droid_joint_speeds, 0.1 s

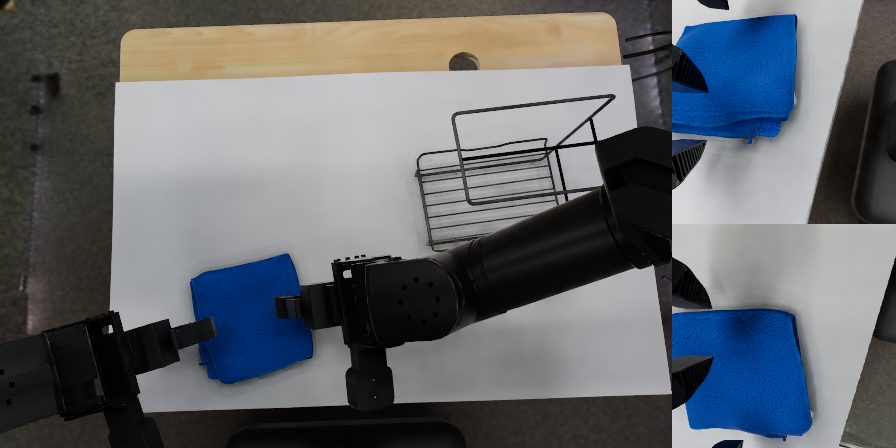R joints 88 -160 -46 -116 29 13 29, 290 54 46, 10 42 -90, -18 90 40, 39. L joints -64 82 -109 -130 -54 -9 -31, 255 197 46, 21 -37 -90, -17 89 -41, 39. Camera 204 6 990, 20 -1 -98, -4 -100 0

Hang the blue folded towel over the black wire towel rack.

[0.10, -0.02, 0.03, 0.06, 0.04, 0.09, -0.03, 0.58, 0.04, -0.11, -0.02, 0.15, -0.02, 0.02, 0.08, 0.58]
